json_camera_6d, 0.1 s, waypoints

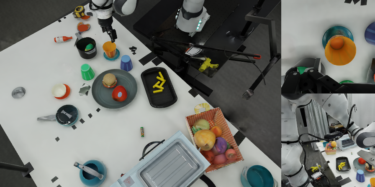R -175 -311 1200, 1 46 89, 59 71 -37, 86. Camera 1081, 0 -46 -89
{"arm": {"position": [-0.175, -0.311, 1.200], "rotation": [0.806, -0.529, 0.267, 0.592, 0.714, -0.373], "gripper": 0.086}}

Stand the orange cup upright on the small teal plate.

{"arm": {"position": [-0.176, -0.311, 1.201], "rotation": [0.804, -0.532, 0.267, 0.595, 0.714, -0.369], "gripper": 0.086}}
